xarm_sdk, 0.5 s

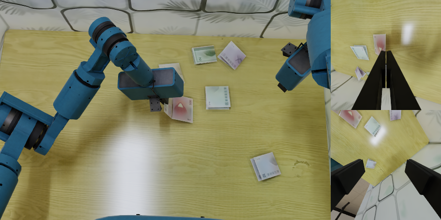R 438 -279 287, -1 1 -100, 70 -71 -1, 68. L 428 21 113, -1 -29 -96, -1 96 -29, 1. Camera 66 5 1229, 28 1 -96, 4 -100 0
right.set_servo_cartesian([438.2, -278.5, 287.3, -179.1, -0.1, 44.4])
right.set_gripper_position(803)
left.set_servo_cartesian([428.1, 20.5, 113.3, -163.2, -0.6, -179.7])
left.set_gripper_position(10)

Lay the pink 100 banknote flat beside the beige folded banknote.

right.set_servo_cartesian([438.2, -278.5, 287.3, -179.2, -0.2, 44.4])
right.set_gripper_position(815)
left.set_servo_cartesian([428.0, 28.2, 84.2, -163.2, -0.8, -179.7])
left.set_gripper_position(0)
